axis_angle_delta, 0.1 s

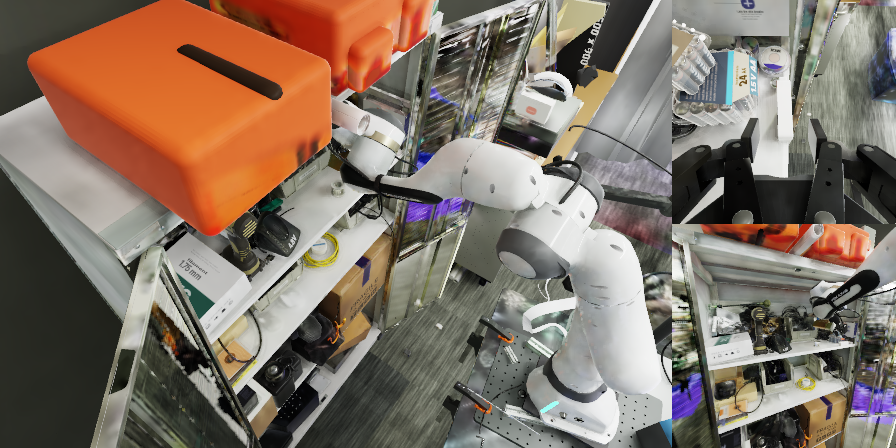R 670 -220 385, -5 -61 -79, -100 7 1, 45. Camera 266 660 1215, 35 -55 -76, -85 -53 0

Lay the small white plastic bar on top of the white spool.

position: 0.0 -0.4 -0.7; rotation: -0.43 -0.66 0.61 0.2; gripper: 4.6
